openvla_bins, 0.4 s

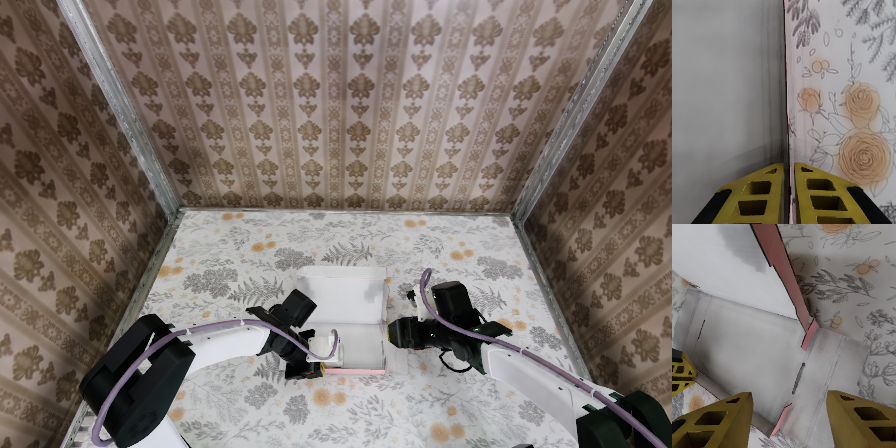R 148 247 809, -53 20 82, 84 5 53, 43. L -37 337 815, 50 63 60, -3 70 -71, 1. Camera 856, 0 -67 -74

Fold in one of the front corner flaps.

121 117 132 153 137 118 119 128 128 128 128 128 128 0
